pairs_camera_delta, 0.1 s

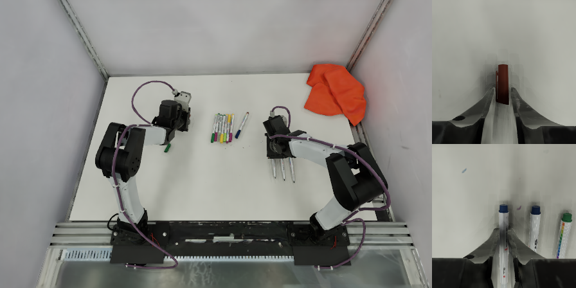R 226 39 1034, 4 1 100, 100 -1 -4, 9. L -128 -103 1120, 31 -41 86, 94 29 -20, 13. Camera 949, -3 -49 -87

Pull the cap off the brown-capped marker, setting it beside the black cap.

R: position x=+0 y=+2 z=-2 rotation rx=+0.0 ry=-0.6 rz=-0.4 grip=-9 | L: position x=+2 y=+3 z=+0 rotation rx=-0.1 ry=+0.5 rz=+0.2 grip=-13
